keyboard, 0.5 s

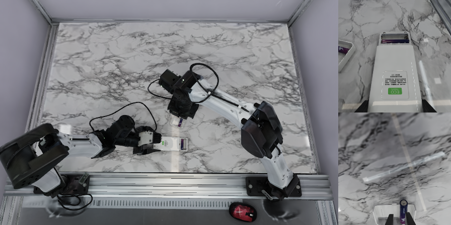R 46 829 249, -5 99 -13, 93 0 -36, 13. L -47 850 141, 85 53 -4, -4 0 -100, 55. Camera 863, 0 95 30, 100 0 0

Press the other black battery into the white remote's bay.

R> a1 r1 L> x6
